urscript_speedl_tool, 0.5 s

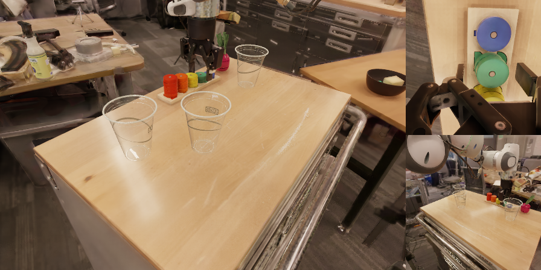R 3 320 699, -1 100 0, 78 0 -62, 64. Camera 348, 2 62 79, 100 -4 0

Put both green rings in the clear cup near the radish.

speedl(in_tool([0.000, 0.001, 0.001, 0.00, 0.00, 0.00]), a=5)
rq_move(67)
